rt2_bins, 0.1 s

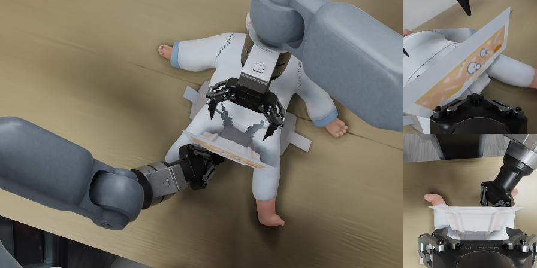R 387 26 171, -43 3 -90, 9 100 -1, 101. L 357 33 51, 55 -53 -64, -79 -59 -19, 0. Camera 175 31 1090, 20 6 -98, 30 -95 0

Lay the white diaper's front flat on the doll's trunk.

0 130 122 133 130 127 124 5 129 129 131 128 128 128 255
